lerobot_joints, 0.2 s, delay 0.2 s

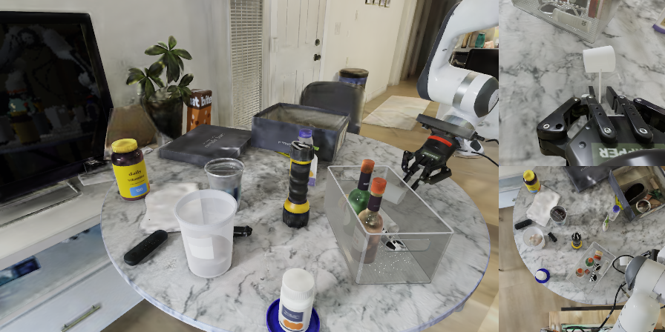R joints -19 47 -23 -117 64 112 6, 403 -194 28, 13 70 -71, 99 -14 4, 26. Camera 148 597 444, 69 -57 -45, -63 -77 0
{"j1.pos": -18.7, "j2.pos": 46.9, "j3.pos": -22.9, "j4.pos": -116.6, "j5.pos": 63.5, "j6.pos": 111.9, "j7.pos": 5.6, "grip.pos": 30}

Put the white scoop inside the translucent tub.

{"j1.pos": -18.5, "j2.pos": 47.9, "j3.pos": -22.9, "j4.pos": -116.4, "j5.pos": 65.4, "j6.pos": 112.2, "j7.pos": 3.7, "grip.pos": 29}
